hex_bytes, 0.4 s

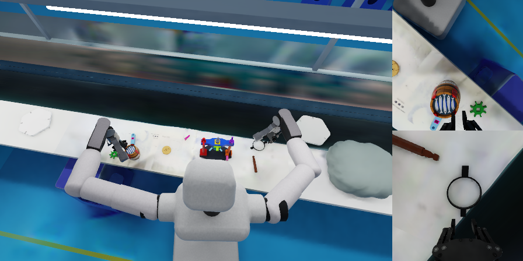R 441 1245 596, 0 100 -1, -39 1 92, 34. L -469 1159 496, 0 100 0, -84 0 -54, 14. Camera 1297, -2 88 47, 100 2 0

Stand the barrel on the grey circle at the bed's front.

7FA8097F67F87FD7FC8A681A80395D8037FD7ECCF6
